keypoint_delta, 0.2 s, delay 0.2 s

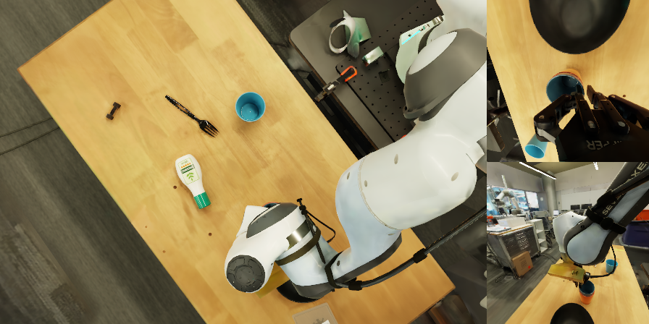R 59 1068 -121, 13 98 11, -81 18 -57, 14. Camera 1166, 1 100 4, 100 -1 0

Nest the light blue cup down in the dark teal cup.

R495469517509499502490502489
